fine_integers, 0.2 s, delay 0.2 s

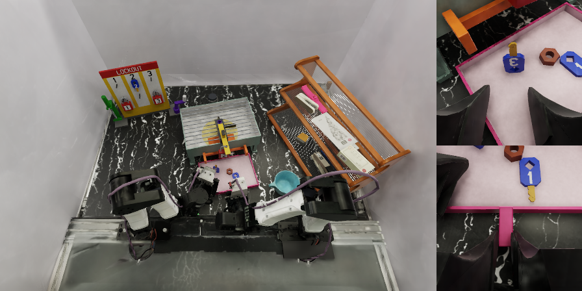R 126 -40 27, 85 18 -50, 21 -98 0, 16. L 210 56 40, 90 -35 -24, -38 -92 -6, 48. Camera -192 2 962, 51 2 -86, 1 -100 -2
12592,-4031,2656,-26185,-2746,-15123,1600,20974,5592,4009,22802,-5017,18034,4811

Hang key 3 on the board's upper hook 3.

12598,-4032,2659,-26182,-2745,-15129,0,23007,3896,4358,22363,-4391,18220,4800
